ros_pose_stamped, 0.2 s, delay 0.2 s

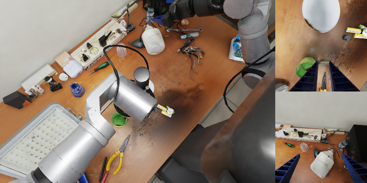R 444 -203 244, 81 16 -56, 18 -98 -2, 103. L 269 109 86, 7 -17 -98, -92 -39 1, 26. Camera 154 213 720, 24 -25 -94, -71 -70 0
right_pose: {position: {x: 0.4441, y: -0.2028, z: 0.2439}, orientation: {x: -0.880, y: -0.073, z: -0.467, w: 0.052}}
right_gripper: {position: 0.1034}
left_pose: {position: {x: 0.2686, y: 0.1091, z: 0.0860}, orientation: {x: 0.831, y: -0.550, z: 0.073, w: 0.052}}
left_gripper: {position: 0.0255}

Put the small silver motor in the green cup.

left_pose: {position: {x: 0.2855, y: 0.1428, z: 0.0820}, orientation: {x: 0.823, y: -0.559, z: 0.084, w: 0.061}}
left_gripper: {position: 0.0186}
